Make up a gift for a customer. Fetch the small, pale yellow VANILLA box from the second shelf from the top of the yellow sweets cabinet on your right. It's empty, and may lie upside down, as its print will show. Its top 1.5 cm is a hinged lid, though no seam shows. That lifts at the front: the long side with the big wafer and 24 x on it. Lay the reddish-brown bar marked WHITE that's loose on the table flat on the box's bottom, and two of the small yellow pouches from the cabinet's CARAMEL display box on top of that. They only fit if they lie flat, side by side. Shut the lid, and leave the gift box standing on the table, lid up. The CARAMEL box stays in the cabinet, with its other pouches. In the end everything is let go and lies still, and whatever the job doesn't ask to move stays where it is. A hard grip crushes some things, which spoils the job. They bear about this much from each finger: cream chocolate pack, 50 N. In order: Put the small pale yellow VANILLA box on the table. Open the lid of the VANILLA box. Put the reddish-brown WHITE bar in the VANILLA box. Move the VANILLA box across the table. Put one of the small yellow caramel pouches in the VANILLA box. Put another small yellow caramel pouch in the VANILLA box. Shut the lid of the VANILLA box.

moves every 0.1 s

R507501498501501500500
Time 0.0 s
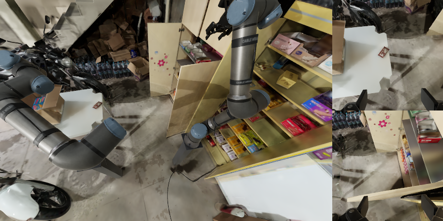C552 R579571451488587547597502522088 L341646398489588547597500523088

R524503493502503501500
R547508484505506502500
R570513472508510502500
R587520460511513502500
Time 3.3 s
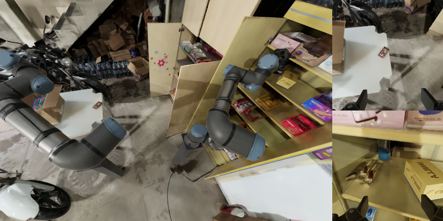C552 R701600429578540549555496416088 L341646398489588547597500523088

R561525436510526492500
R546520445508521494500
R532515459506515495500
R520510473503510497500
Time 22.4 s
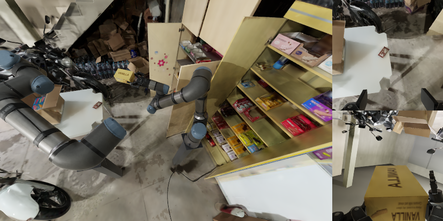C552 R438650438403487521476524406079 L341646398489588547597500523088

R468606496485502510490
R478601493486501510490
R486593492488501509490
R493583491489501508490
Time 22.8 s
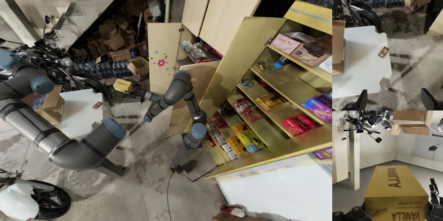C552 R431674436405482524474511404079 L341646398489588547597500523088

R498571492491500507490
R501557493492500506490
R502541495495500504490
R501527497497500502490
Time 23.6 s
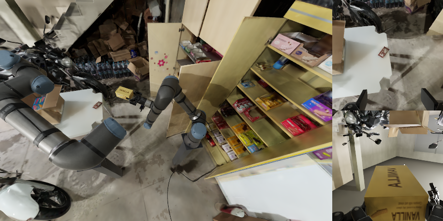C552 R431691434406478526473502404079 L341646398489588547597500523088

R499502501
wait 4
L501502501500502499500
L505507506499506497500
L511514512498513495500
L518522519498521491500
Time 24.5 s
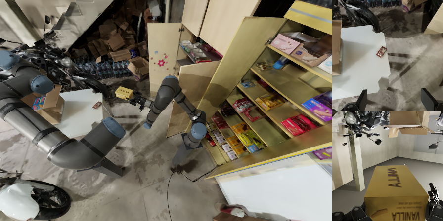C552 R431691434406479526473502404079 L342648400493588547598498519088

L526528525498529488500
L534532530500536484500
L540534533502540481500
L544534535505543479500
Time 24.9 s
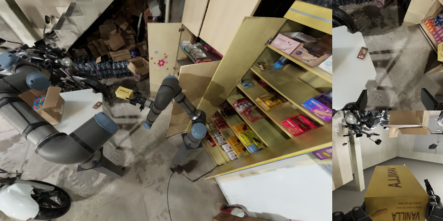C552 R431691434406479526473502404079 L349655406516588545599486492088

L546531536508543478500
L546527535511541477500
L544522534513537477500
L540518531514532478500
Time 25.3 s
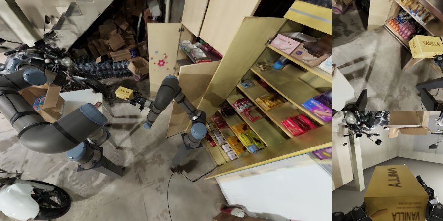C552 R431691434406479526473502404079 L360662415547579540586471457088

L534514528513527480500
L527510523512521484500
L520507517509515488500
L513504511506509492500
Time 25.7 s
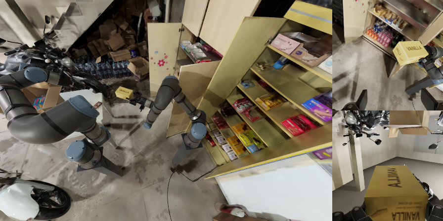C552 R431691434406479526473502404079 L367665420565567536571464439088

L507502507504505495500
L504501504502502498500
L502500502
hold
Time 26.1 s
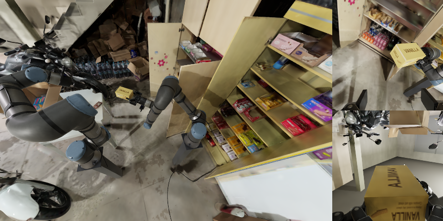C552 R431691434406478526473502404079 L369665421568564536568464436088

L501500501500501500500
L503501502501504499500
L506502504502508498500
L510503507504513496500
L515504510505518494500
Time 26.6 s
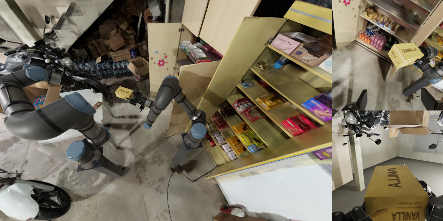C552 R431691434406478526473502404079 L370666422571563533564464432088

L519506512507522492500
L523508514509526491500
L526509516510529489500
L530511518512531487500
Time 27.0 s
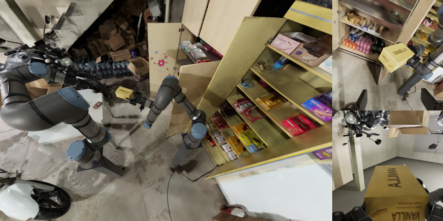C552 R431691434406478526473502404079 L375668426581555521545465418088

L532512520513532484500
L535514521515532482500
L537515522516531480500
L538516523516530479500
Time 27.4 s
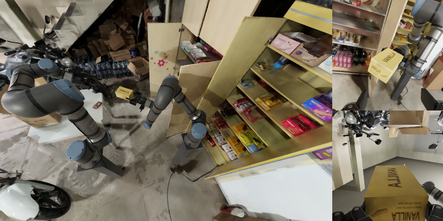C552 R431691434406478526473502404079 L383671431591542504517471406088

L539517523516528478500
L539518522515525477500
L538519521515522477500
L537520520514520477500
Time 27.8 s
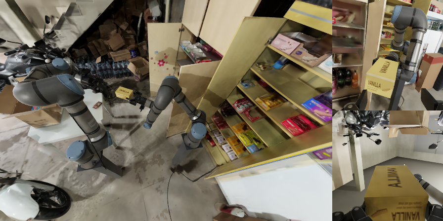C552 R431691434406478526473502404079 L393675436596525487491483402088

L535519518512517479500
L531518516511514481500
L527516513509511483500
L522513511507508486500
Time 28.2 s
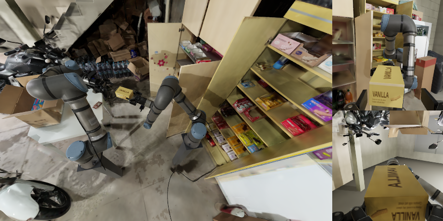C552 R431691434406478526473502404079 L400680440597510476477496403088

L516510508505506490500
L510506505503503494500
L506503503502502496500
L503502501
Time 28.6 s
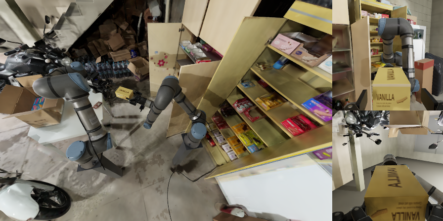C552 R431691434406478526473502404079 L404681441596505473473501404088

hold
hold
hold
hold
